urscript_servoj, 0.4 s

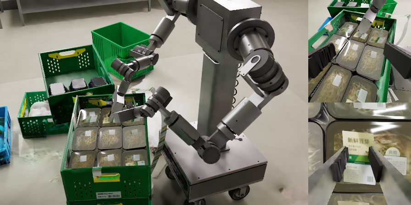R joints 145 -101 -112 -44 -13 89 53, 565 -67 744, 38 -11 -92, -28 -96 0, 32. L joints 43 69 -69 -90 -67 88 34, 541 199 946, 8 -81 -58, -100 -10 0, 76. Camera 869 1471 1905, -28 -77 -56, -94 34 0
servoj([2.5353, -1.7590, -1.9486, -0.7690, -0.2248, 1.5610, 0.9271]) # right
rq_move(170) # right
servoj([0.7523, 1.2014, -1.2077, -1.5671, -1.1721, 1.5309, 0.5903]) # left
rq_move(53) # left

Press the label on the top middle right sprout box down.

servoj([2.5303, -1.7585, -1.9506, -0.7623, -0.2251, 1.5508, 0.9312]) # right
rq_move(175) # right
rq_move(54) # left
